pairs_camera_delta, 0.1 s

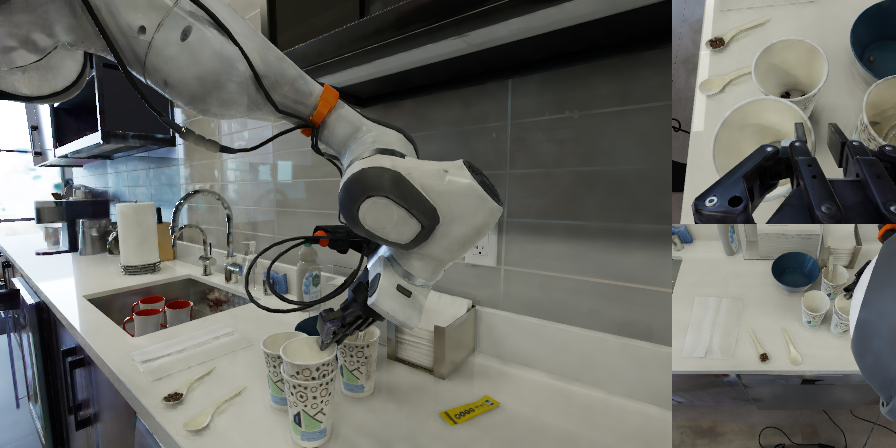R -9 189 566, -51 68 52, 73 3 68, 21. Camera 390, -2 -99 -11

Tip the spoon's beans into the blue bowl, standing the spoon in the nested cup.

position x=-2 y=-9 z=-2 rotation rx=-0.1 ry=+0.0 rz=+0.3 grip=-1
